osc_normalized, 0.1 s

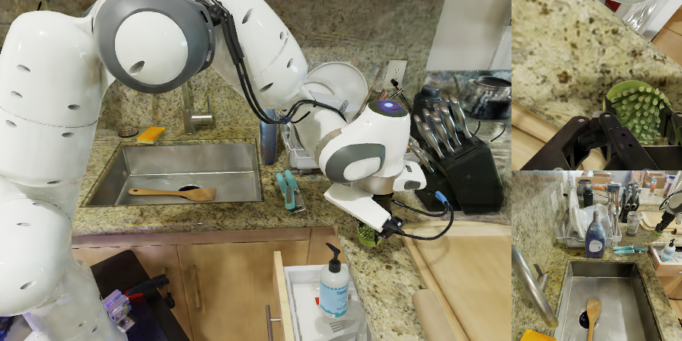R 619 -192 46, 16 1 -99, 0 100 1, 41. Camera 36 -480 612, 52 66 -54, 78 -62 0

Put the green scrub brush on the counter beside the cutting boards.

[-0.001, 0.002, -0.011, 0.000, 0.000, 0.000, 0.98]
